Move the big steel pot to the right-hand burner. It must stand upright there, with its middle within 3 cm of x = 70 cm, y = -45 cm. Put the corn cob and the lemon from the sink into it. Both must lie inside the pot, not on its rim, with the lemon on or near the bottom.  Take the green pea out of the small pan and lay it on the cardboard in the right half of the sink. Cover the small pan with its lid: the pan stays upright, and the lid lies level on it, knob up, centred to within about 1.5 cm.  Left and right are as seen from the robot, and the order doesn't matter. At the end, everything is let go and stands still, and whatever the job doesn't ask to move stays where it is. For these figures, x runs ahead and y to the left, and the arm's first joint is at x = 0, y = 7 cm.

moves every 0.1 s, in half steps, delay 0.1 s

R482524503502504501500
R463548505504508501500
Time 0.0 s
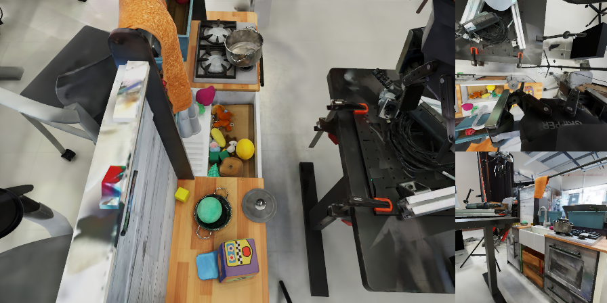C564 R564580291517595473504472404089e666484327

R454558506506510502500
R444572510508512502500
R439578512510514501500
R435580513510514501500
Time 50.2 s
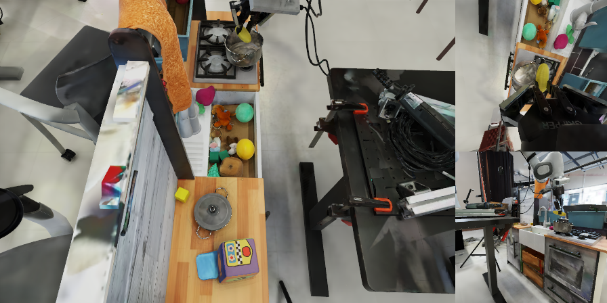C564 R516659431474597503406476476027e606527370

R473532519504492499490
R473534519504492499490
R472532521504492499490
R472528521504492499490
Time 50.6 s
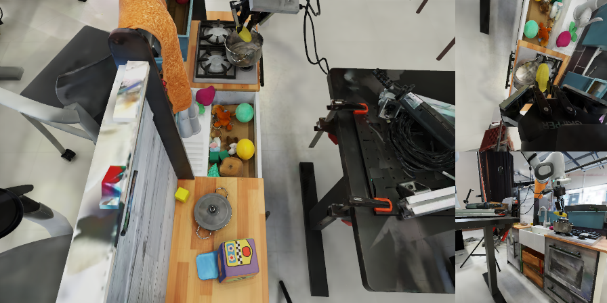C564 R517661433475597503406477476027e605529371

R472526521504492499490
R474526521504492499490
R474524517502492501490
R474520511502490501490
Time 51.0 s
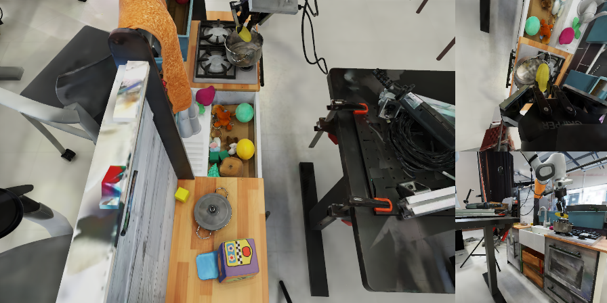C564 R517662435476597504406477476027e604531372

R472518508502490501490
R473516506502490501490
R472514504504490501490
R473514504504490501490
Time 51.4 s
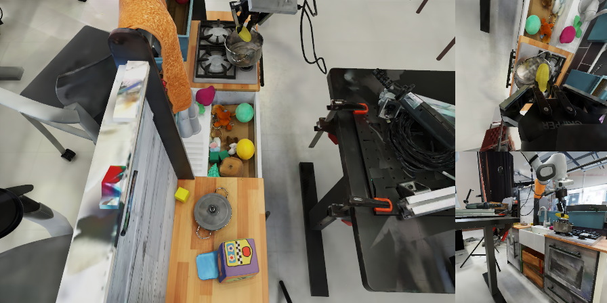C564 R517663436476597504405478476027e604532372

R474512502504492501490
R479508502501494503490
R485502501
R491498501
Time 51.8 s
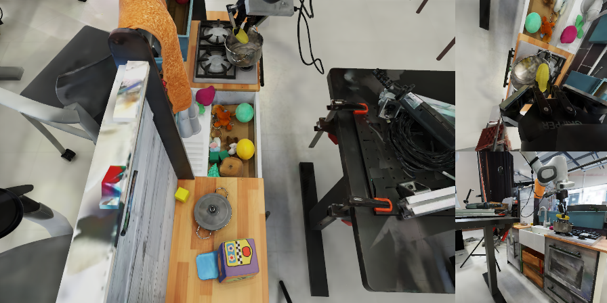C564 R514665436476597504406478473027e603535373

R497496501
R502496501
R504496499
R505498497
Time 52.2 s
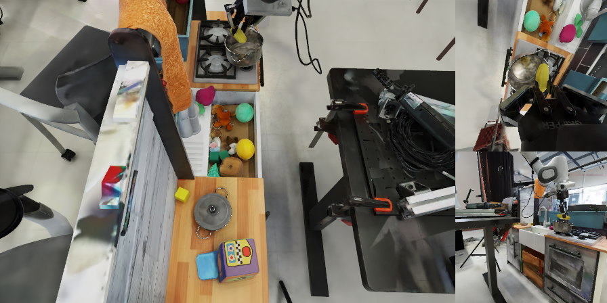C564 R513665437475597504407477472027e603536373

R505498497
R504498495
R503498497
R503498497
R503498497
R503498497
R503498497
R503498497
R503498497
R503498497
R503498497
R503496499
R503496499
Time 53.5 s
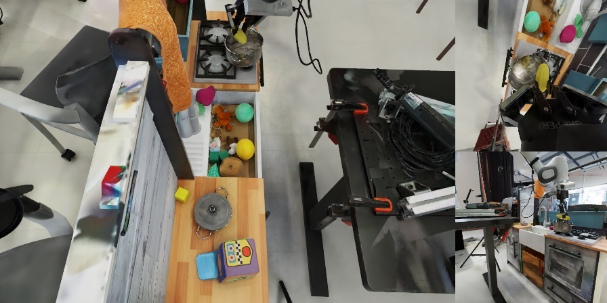C564 R514665436475597504407477472027e603536373

hold
hold
hold
hold
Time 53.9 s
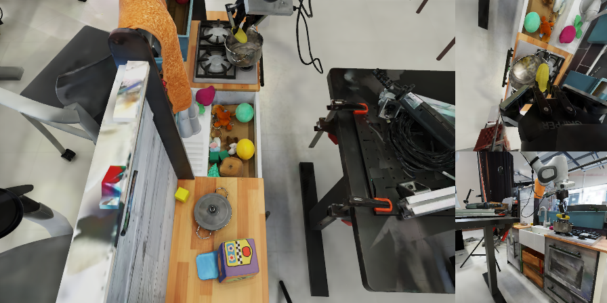C564 R514665436475597504407477472027e603535373

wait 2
R497530501499500497490
R496556499499498496490
R496556501
R492568506
R486570510
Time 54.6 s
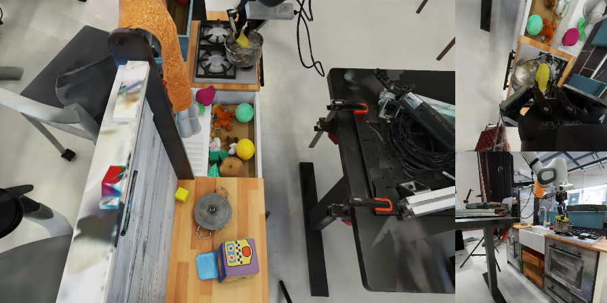C564 R516669435477597502406479472027e603537374

R481568515
R478564516
R477550518
R477544520505500504490
